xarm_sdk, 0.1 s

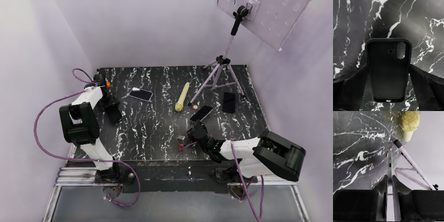R 269 -131 60, 83 28 -48, 38 35 86, 8. L 386 383 58, 35 21 -91, 51 -86 -1, 75. Camera -122 23 851, 51 2 -86, 0 -100 -2
right.set_servo_cartesian([269.1, -130.8, 60.0, 119.2, 10.6, 114.7])
right.set_gripper_position(74)
left.set_servo_cartesian([386.2, 383.0, 57.8, -179.5, -23.9, 30.3])
left.set_gripper_position(708)

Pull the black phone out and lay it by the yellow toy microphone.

right.set_servo_cartesian([269.6, -142.3, 57.7, 119.2, 11.8, 112.2])
right.set_gripper_position(0)
left.set_servo_cartesian([386.1, 382.3, 57.6, -179.6, -23.9, 30.1])
left.set_gripper_position(324)
